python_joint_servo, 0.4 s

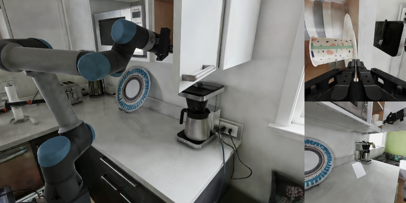R joints -245 -110 113 -151 -29 61, 488 -213 577, 97 1 -26, -26 0 -97, 3. Camera -190 -679 636, 71 61 -35, 64 -76 -3
arm.servo_j([-4.276, -1.918, 1.981, -2.632, -0.497, 1.064])
arm.gripper.move(0.003)

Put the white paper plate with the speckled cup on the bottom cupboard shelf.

arm.servo_j([-4.271, -1.909, 1.986, -2.649, -0.501, 1.068])
arm.gripper.move(0.000)
